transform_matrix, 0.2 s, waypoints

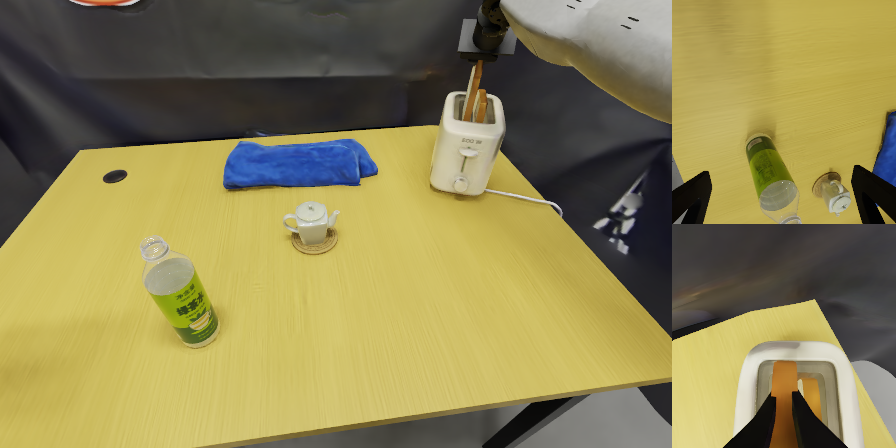R 904 -319 260, 65 -27 -71, -36 -93 2, 8. L 419 419 278, 33 0 -94, 94 -1 33, 86. Base. Head -5 44. Camera 162 55 508, 72 -6 -69, -8 -100 -1
right matrix: 0.665 -0.362 0.653 0.904 -0.243 -0.932 -0.269 -0.319 0.706 0.020 -0.708 0.260; gripper: 0.008
left matrix: 0.008 0.944 0.331 0.419 1.000 -0.008 -0.001 0.419 0.002 0.331 -0.944 0.278; gripper: 0.086
base: 0.000 0.000 0.000
head: -0.086 0.768

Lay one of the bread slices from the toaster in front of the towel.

right matrix: 0.666 -0.359 0.653 0.905 -0.246 -0.933 -0.263 -0.317 0.704 0.015 -0.710 0.291; gripper: 0.009
left gripper: 0.087
